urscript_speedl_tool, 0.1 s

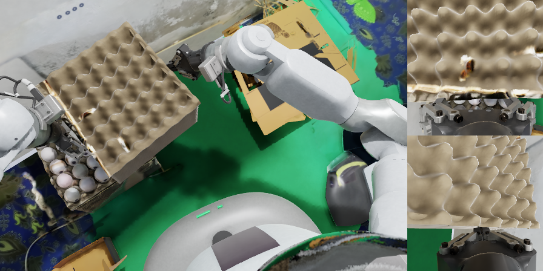R -105 863 438, -69 69 21, -49 -66 57, 0. L -327 857 250, 5 97 24, 64 16 -75, 97. Camera 1245, 0 96 27, 100 0 0

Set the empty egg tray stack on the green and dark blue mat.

speedl(in_tool([-0.115, -0.003, -0.073, -0.07, -0.06, 0.00]), a=5) # right
rq_move(255) # right
speedl(in_tool([0.133, -0.010, 0.035, 0.01, 0.03, 0.09]), a=5) # left
rq_move(0) # left
